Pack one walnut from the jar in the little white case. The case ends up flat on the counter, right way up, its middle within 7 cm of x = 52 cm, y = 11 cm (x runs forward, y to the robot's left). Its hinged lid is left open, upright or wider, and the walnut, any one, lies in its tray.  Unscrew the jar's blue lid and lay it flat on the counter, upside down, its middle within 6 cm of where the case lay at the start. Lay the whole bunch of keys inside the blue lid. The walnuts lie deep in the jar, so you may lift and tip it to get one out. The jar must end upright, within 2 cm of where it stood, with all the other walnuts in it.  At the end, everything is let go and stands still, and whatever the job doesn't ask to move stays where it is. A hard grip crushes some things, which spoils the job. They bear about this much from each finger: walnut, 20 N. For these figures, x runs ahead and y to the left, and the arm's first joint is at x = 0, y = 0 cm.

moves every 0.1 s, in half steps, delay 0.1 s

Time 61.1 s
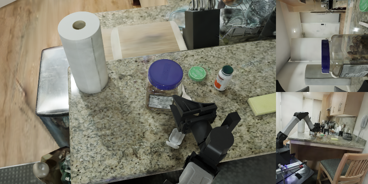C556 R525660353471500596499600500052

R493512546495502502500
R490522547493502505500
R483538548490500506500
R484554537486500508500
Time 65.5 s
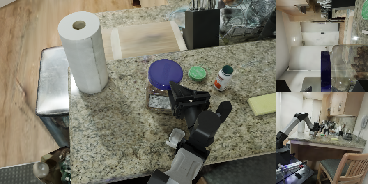C556 R524661366483501599499600499037

R492506511497504501495
R492504511
R491506513497504501494
R491506513497506501500
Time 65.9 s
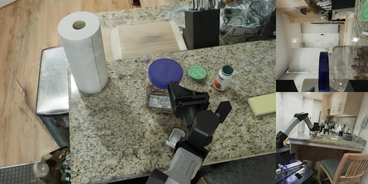C556 R524661367485501599499600499031

R491506513
R491506509
R492506507
R490506506
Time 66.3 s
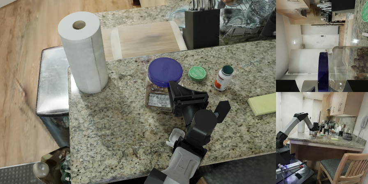C556 R524661368487501599499600499027

R491506504
R491506504
R494506503
R496506500
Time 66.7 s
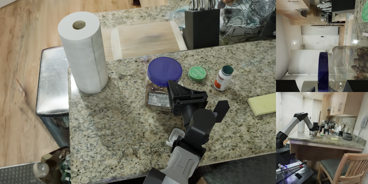C556 R523661368488501599499600499027

R498506499
R498506499
R498506499
R498504499
R498504499
R498504499
hold
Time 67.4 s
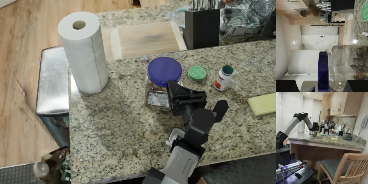C556 R523662369488502599499600498027

hold
hold
hold
R501498498502498501494
R501498498502498501494
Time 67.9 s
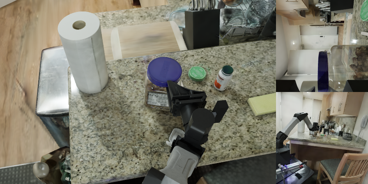C556 R523662369487502599499600498025

R501498498502498501488
R501498498500500500489
R501498498500500500494
R501500498500500500490
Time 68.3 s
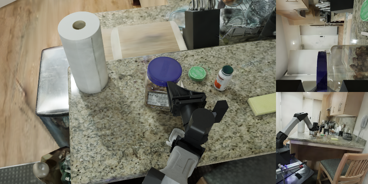C556 R523662369487502599499600498018

R503500499500500500494
R501498498500500500494
R501500498500500500494
R503498499500500500504
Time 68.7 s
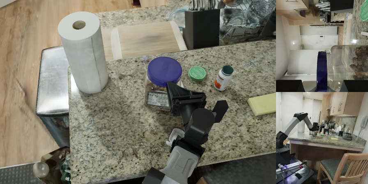C556 R523662369487502599499600497018

R501500498
hold
R500494500
R500490500
R500482500
R500474500
R500466500
R500458500499500502500
R500442500
R500430500
R501420503
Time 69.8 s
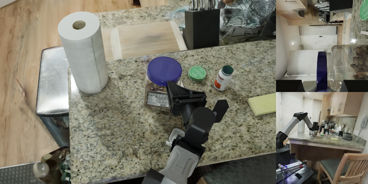C556 R522660368487505599497600495018

R501412503506500497500
R501416503510500494500
R502422501513500493500
R502428501513500493500
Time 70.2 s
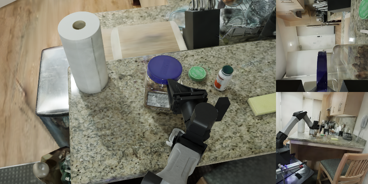C556 R522658368487507599496600492018

R502434501513500493500
R502434501513500493500
R502434501513500493500
R500436500513500493500
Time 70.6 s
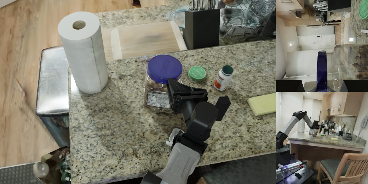C556 R523657369487508599495600491018

R500440500516500493500
R500452500513500493500
R500486500505500498500
R501528503
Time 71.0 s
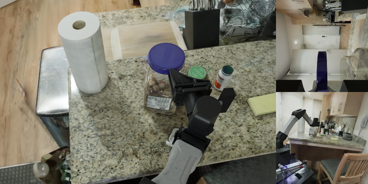C556 R522643368487498599502600502018

R503552504490500506500
R503552504489500508500
R503552504490500506500
R501550503490500506500
R501550503490500506500
R501540503491500504500
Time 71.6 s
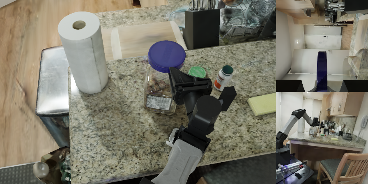C556 R522646368487500599500600500018

R502524501
R500504500
R500496500
R498496499
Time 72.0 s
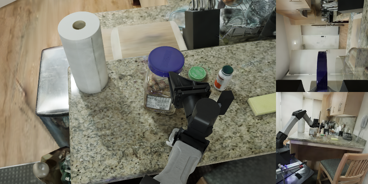C556 R523650369487502599499600498018

R500496500
R500496500
R500496500
R500496500
R500496500
R500494500
R500494500
R500492500
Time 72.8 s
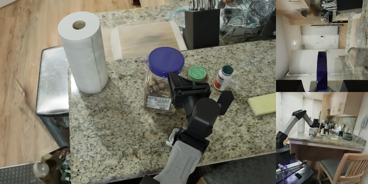C556 R523650369487503599498600497018

R500492500
R500492500
R493486492
R485480485504504497500
R459468466
R437450449505506498500
R418422441509506496500
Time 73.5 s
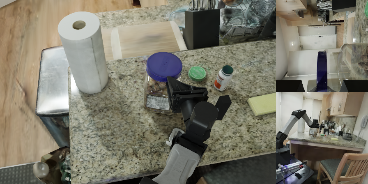C556 R519654364488508599495600492018

R414406441513508493500
R418406441514508492500
R425422441510510494500
R428452440498512495500
